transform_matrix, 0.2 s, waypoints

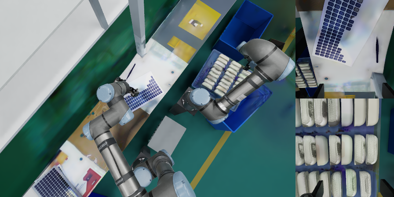R -224 -914 -173, 0 0 -100, 7 -100 0, 87. L 378 -85 284, -1 -42 -91, 100 -1 -1, 88. Camera 159 39 1256, 9 -12 -99, -80 -60 0
right matrix: 0.997 0.073 0.000 -0.224 0.073 -0.997 0.004 -0.914 0.000 -0.004 -1.000 -0.173; gripper: 0.087
left matrix: 0.007 1.000 -0.010 0.378 0.907 -0.011 -0.421 -0.085 -0.421 -0.006 -0.907 0.284; gripper: 0.088

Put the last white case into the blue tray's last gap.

done
